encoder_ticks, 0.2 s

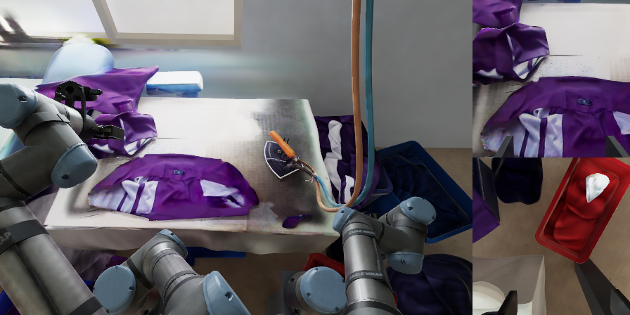R joints -117 -69 -148 -53 90 63, 171 -529 72, 1 0 -100, -100 1 -1, 87. L joints -45 -52 -111 -86 70 42, 372 337 424, 48 -1 -88, -2 -100 0, 87. Camera -82 -28 992, 56 -2 -83, -1 -100 2
712,1263,363,1449,3074,2765,87,1534,1455,780,1072,2839,2524,87

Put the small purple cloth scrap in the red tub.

1008,1392,355,1324,3073,3005,80,1534,1455,780,1072,2839,2524,87
